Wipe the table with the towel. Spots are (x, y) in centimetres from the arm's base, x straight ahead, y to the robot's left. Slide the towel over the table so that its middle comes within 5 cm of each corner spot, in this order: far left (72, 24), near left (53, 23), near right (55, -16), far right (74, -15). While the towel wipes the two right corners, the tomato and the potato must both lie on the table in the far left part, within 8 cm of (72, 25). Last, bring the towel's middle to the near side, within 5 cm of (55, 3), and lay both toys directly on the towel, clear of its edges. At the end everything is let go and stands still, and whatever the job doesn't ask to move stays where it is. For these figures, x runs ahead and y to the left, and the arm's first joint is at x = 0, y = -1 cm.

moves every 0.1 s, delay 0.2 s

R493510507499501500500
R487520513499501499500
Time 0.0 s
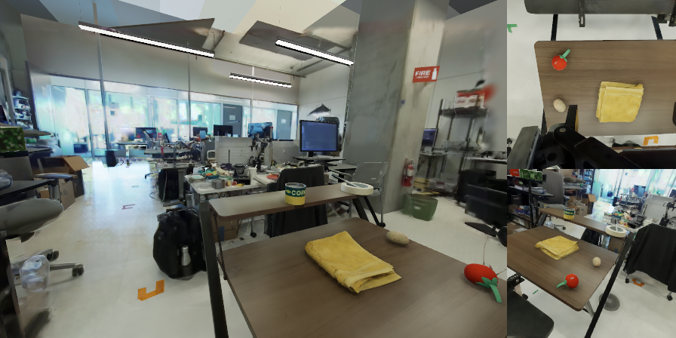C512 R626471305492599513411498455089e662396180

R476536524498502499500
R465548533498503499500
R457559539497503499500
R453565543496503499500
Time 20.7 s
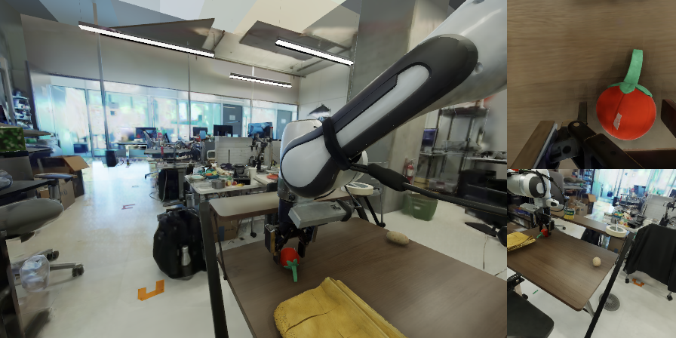C512 R529583358499600503408500461072e596462273

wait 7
R500485500
R500471500
R510451502
R520435503
R548442506
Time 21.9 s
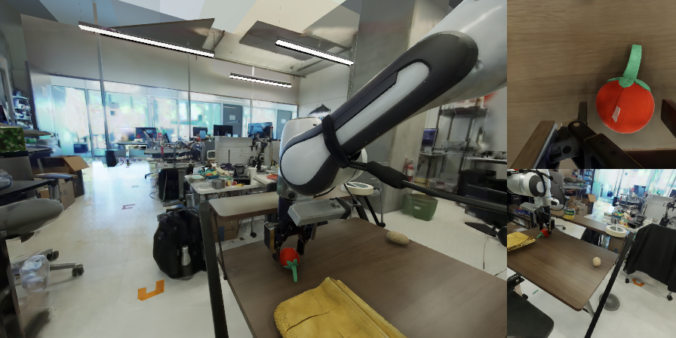C512 R529580360498600505408500461072e597461273

R572455507496501499500
R591474508494502498500
R598488509494503499500
R595494509495503500500
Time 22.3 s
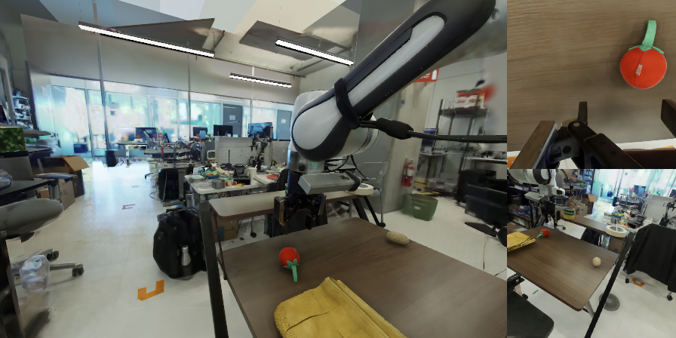C512 R538566367499600507407501464072e601450273

R589496508495503501500
R584495507496504502500
R581494508496504503500
R580493509496504503500
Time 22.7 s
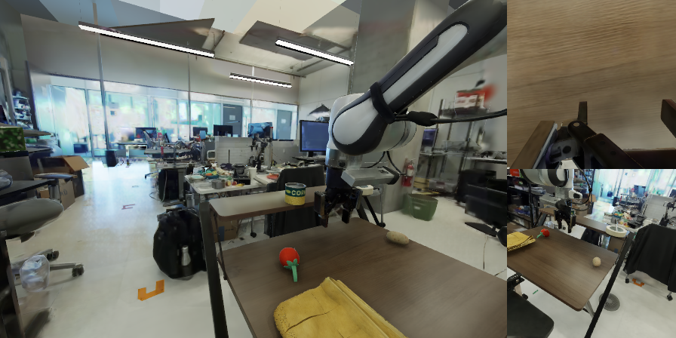C512 R568566375502600505405503470072e612443278

R580492510496504503500
R579492512497504503500
R578493512497504503500
R575498512496504503500
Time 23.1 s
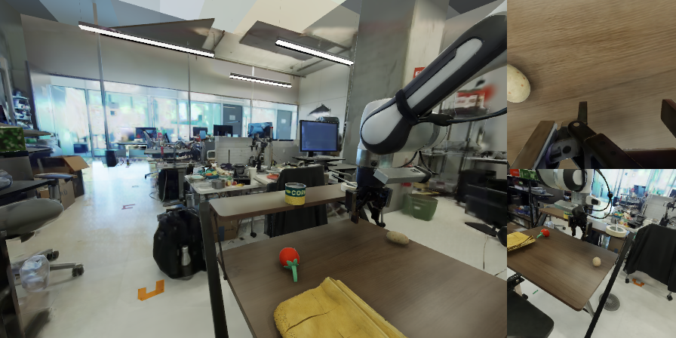C512 R595566383503600503403503477072e622441281

R572503512496504503500
R553516508496504504500
R535530506496504504500
R514534502496502503500
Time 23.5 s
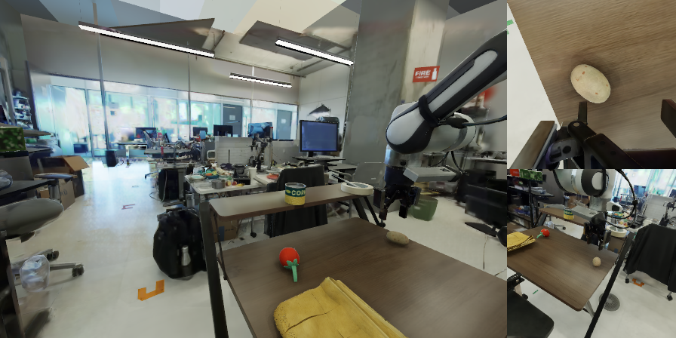C512 R620566389503600502401504484072e631442284

R500533501497499503500
R493522501498498503500
R492510501499498503500
R493501502499498504500
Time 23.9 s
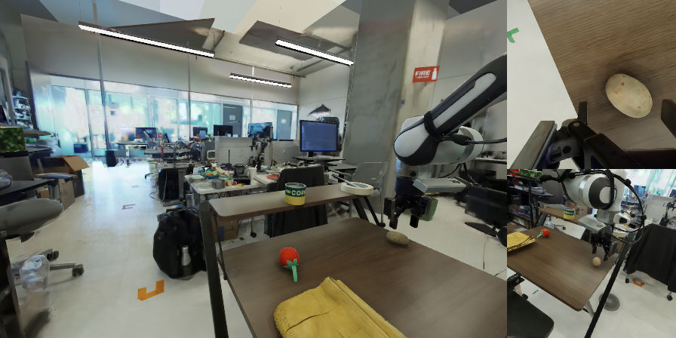C512 R629575389503600500401503488072e635448287

R493497501499499504500
R494497500499499504500
R494499498499498503500
R496499497498498503500
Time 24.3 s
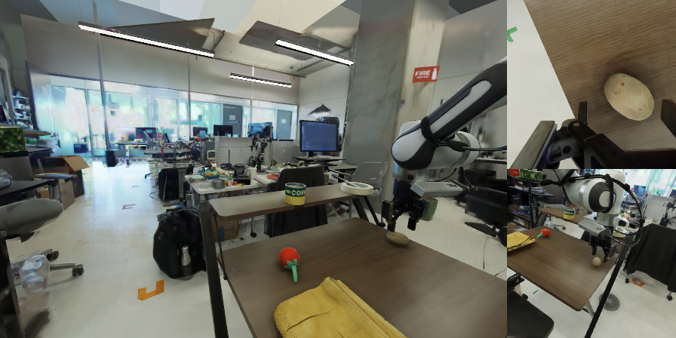C512 R628577390503600500401503488072e635450288

R497500497
R498500497
hold
hold
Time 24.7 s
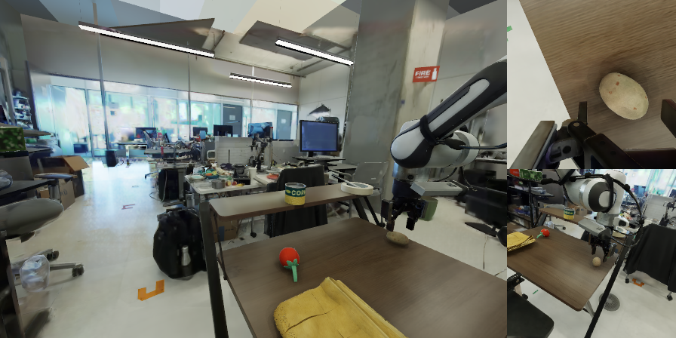C512 R627577390501600500401501486072e635450288

hold
hold
hold
hold
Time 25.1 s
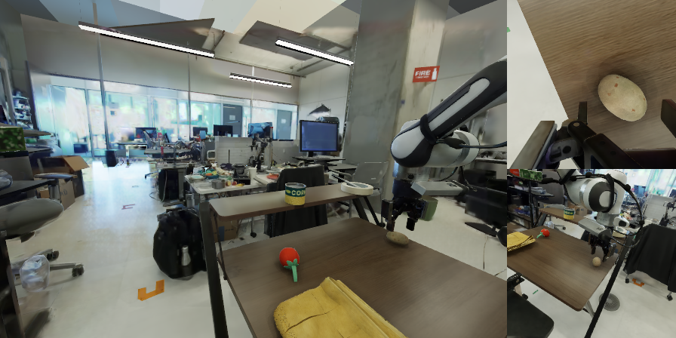C512 R627577390500600499401500486072e635450288

hold
R498501500501489500500
R497503499501477500500
R497507499501468499500
R499510499501463499500
R501513500501461498500
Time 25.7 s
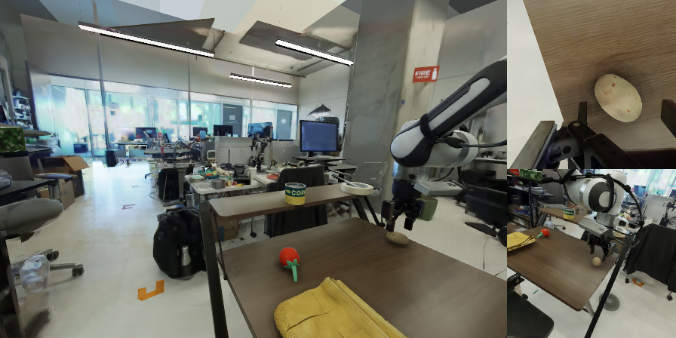C512 R625577389499600499404498473072e636451288

R502515501502461498500
R503515503502463499500
R502514505503464499500
R502512506503475499500
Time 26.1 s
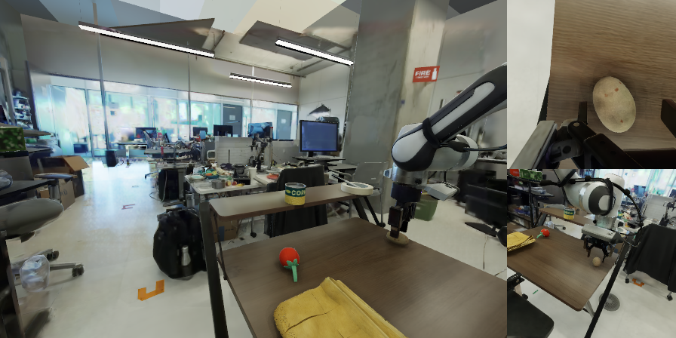C512 R625580388499600497421497439072e638452288

R502511507503485499500
R501509507503493499500
R500508507503496498500
R500506506503497498500
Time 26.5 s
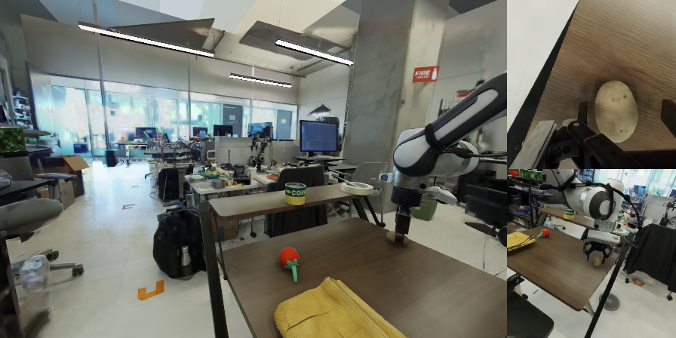C512 R625584387499600496437497422072e640455289

R500505506503498498500
R501504506503498498500
R501503506503499498500
R501502505503499498460
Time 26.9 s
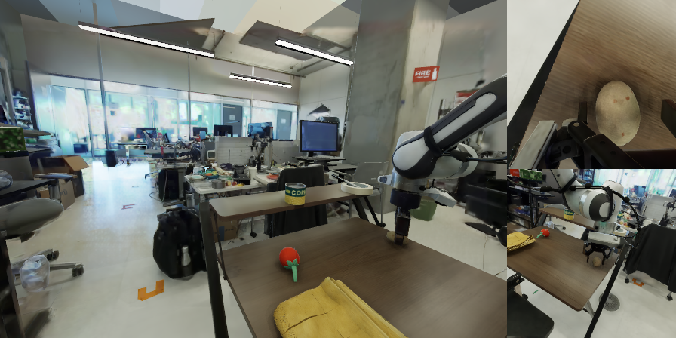C512 R625585387499600496439496421072e640456289

R501502505503499498460
R501502504503499499460
R500501503502500499460
R500501501501500499460
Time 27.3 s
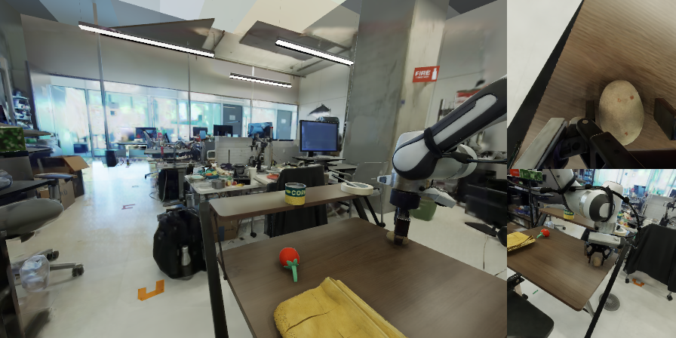C512 R625585388500600498440498420056e640456290

R500500499500501500460
R500499499500501500468
R500499499500501500469
R500500499500501500469
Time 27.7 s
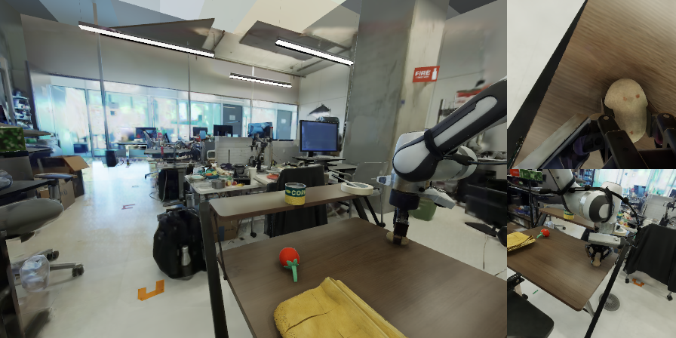C512 R625586389500600499441500420031e640457290

R500500499500501500469
hold
hold
hold
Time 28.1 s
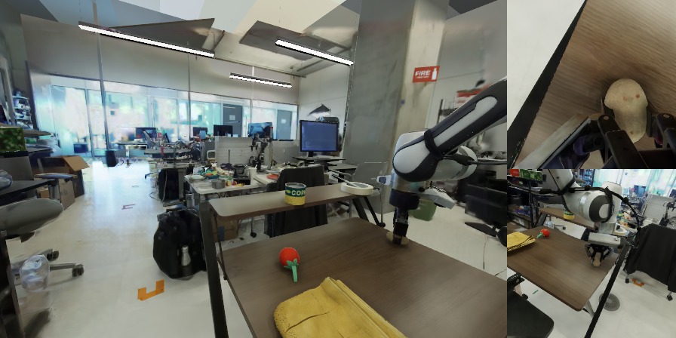C512 R625586389500600499440500420031e640457290

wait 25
R500487499
R500476499
R498457498
R496442496
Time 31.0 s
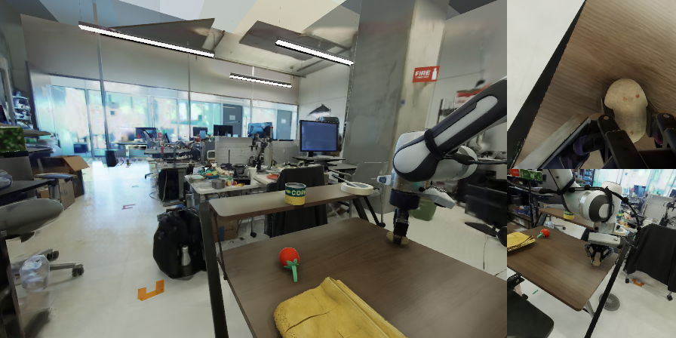C512 R625585389500600500440500420031e640455289

R476439484
R458442472
R438461461497504499490
R427479454497508499490
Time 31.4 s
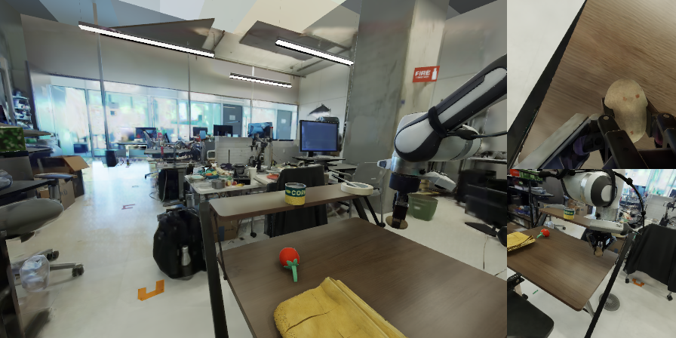C512 R622570390500600502440501420031e639446287

R423493452497511499490
R424500455498513499490
R426502461499514499490
R428501465500514499490
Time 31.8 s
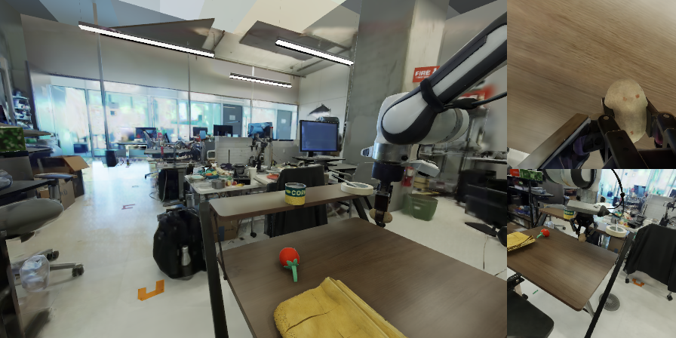C512 R598562378500600500434499425031e630436281

R428499467500515499490
R427498468501515500490
R426498469501515500490
R425499469501515501490
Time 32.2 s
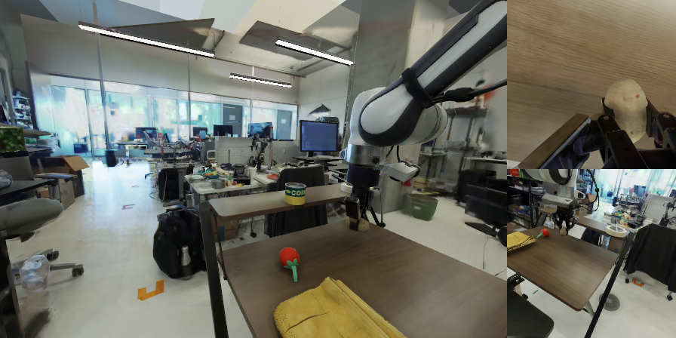C512 R573563366501600499425500434031e619434277

R423499470500515501490
R421499472500515501490
R420500474500515500490
R419504474499515500490
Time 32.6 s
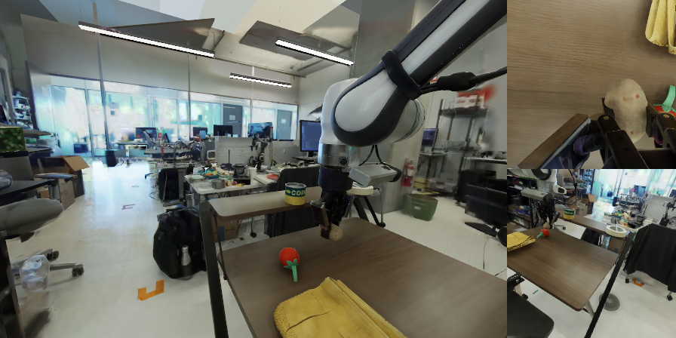C512 R550562354500600500416500445031e608434271

R423515477499513500490
R427524480499511500490
R445540489499507499490
R460553497498504499490
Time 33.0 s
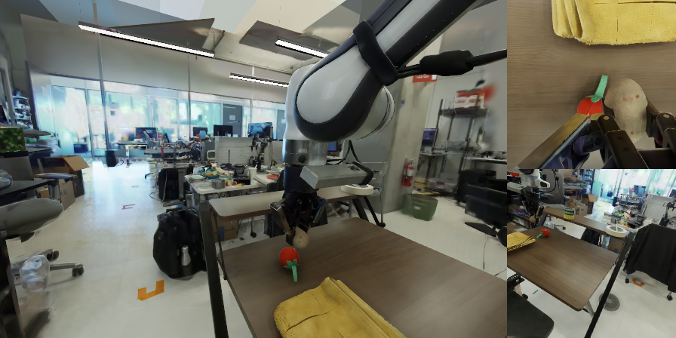C512 R527561343500600501410500457031e599438266

R477557505498503499490
R487557509
R491548510
R491538510
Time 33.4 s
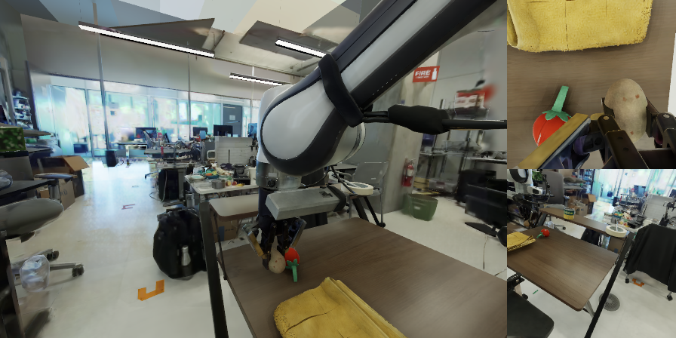C512 R516573338501600500408501460031e592449265

R489526508
R489518507
R490512506
R492508505
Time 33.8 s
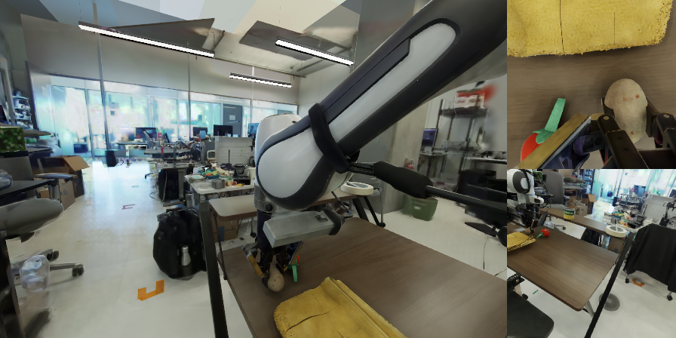C512 R516583339502600500408502461031e590458267

R493507504
R493507504
R494507503499501501531
R494508503499501501531
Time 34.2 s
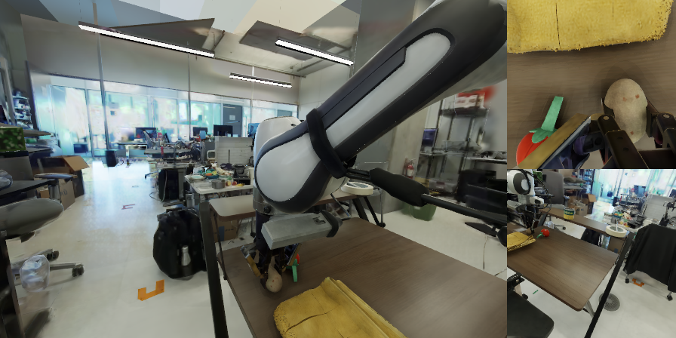C512 R516583340501600500408501461031e590460267

R495506504499500501531
R494501505500499501525
R493496506501499501516
R494493505501498501506
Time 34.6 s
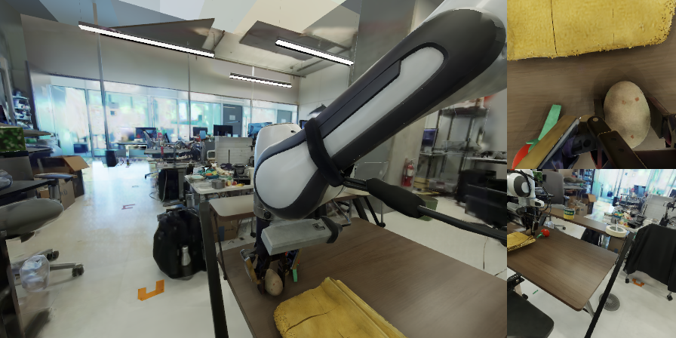C512 R516587339501600499407500462051e590462267

R496493503
R499496501
R502499500
R503500499
